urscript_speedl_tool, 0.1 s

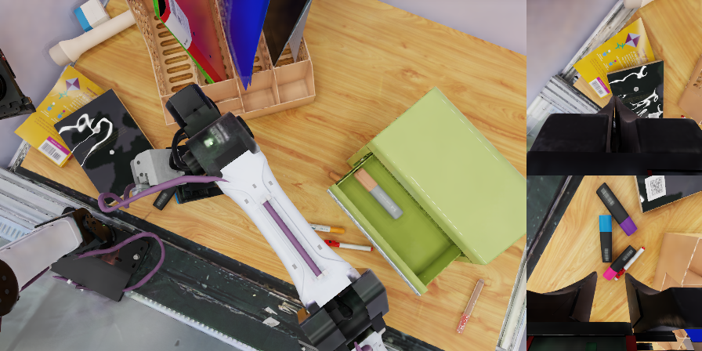R -105 646 105, -44 89 -11, -28 -1 96, 48. L -436 596 231, -15 90 40, 93 0 36, 0. Camera 749, 0 99 16, 100 0 0

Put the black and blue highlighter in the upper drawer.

speedl(in_tool([0.000, 0.000, 0.000, 0.01, 0.03, -0.03]), a=5) # right
rq_move(116) # right
speedl(in_tool([0.000, 0.000, 0.000, 0.00, 0.00, 0.00]), a=5) # left
rq_move(255) # left
